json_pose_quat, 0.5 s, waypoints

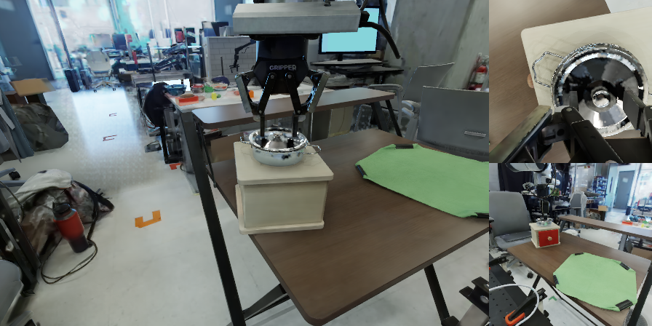R 624 263 158, 0 0 -100, 42 91 0, 50. Camera 270 452 300, 84 -30 -46, -35 -94 -2
{"arm": {"position": [0.624, 0.263, 0.158], "rotation": [0.001, -0.214, -0.977, 0.001], "gripper": 0.050}}

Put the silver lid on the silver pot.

{"arm": {"position": [0.633, 0.257, 0.243], "rotation": [0.004, -0.216, -0.976, 0.002], "gripper": 0.089}}
